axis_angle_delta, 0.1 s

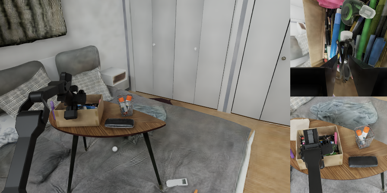R 632 130 91, 65 11 -75, -72 -21 -66, 21. Camera -234 -383 572, 90 12 -42, 13 -99 -1

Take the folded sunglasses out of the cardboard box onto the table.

position: 0.0 0.0 -0.1; rotation: -0.82 -0.39 0.41 0.2; gripper: 2.1
